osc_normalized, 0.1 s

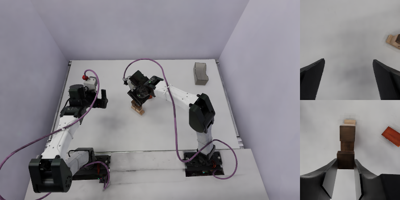R 306 40 132, 29 37 -88, 76 -64 -2, 29. L 310 263 168, 78 -25 -57, -25 -96 8, 91. Camera -166 18 952, 51 -4 -86, -4 -100 3

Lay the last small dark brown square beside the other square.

[0.001, -0.003, 0.001, 0.007, -0.001, 0.005, 0.62, 0.000, 0.000, 0.000, 0.000, 0.000, 0.000, -1.00]
